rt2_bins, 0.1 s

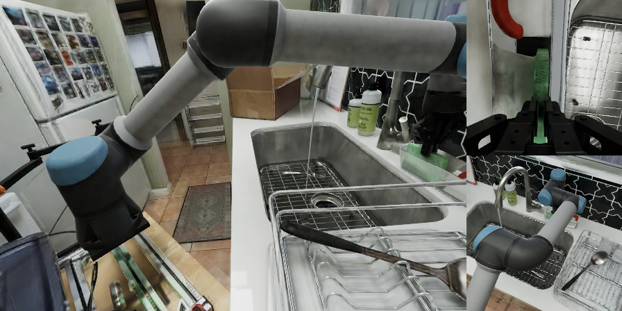R 662 -529 85, 0 0 -100, -78 63 0, 6. Camera -40 -552 378, 60 68 -43, 70 -70 -12

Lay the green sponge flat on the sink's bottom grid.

0 128 128 134 128 128 128 255
